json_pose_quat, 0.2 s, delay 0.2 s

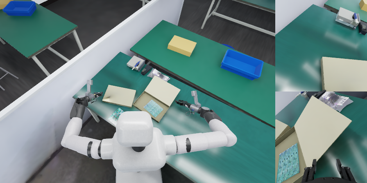R 453 -395 73, 66 57 -49, 34 -81 -48, 46. L 585 317 67, 66 -39 -65, -29 -92 26, 0. Camera -154 14 1256, 53 -3 -85, -5 -100 0
{"right": {"position": [0.453, -0.395, 0.073], "rotation": [0.304, -0.861, -0.058, -0.403], "gripper": 0.046}, "left": {"position": [0.585, 0.317, 0.067], "rotation": [0.181, 0.903, -0.085, 0.380], "gripper": 0.000}}

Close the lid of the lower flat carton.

{"right": {"position": [0.465, -0.395, 0.072], "rotation": [0.304, -0.861, -0.059, -0.404], "gripper": 0.045}, "left": {"position": [0.588, 0.317, 0.066], "rotation": [0.183, 0.903, -0.081, 0.380]}}
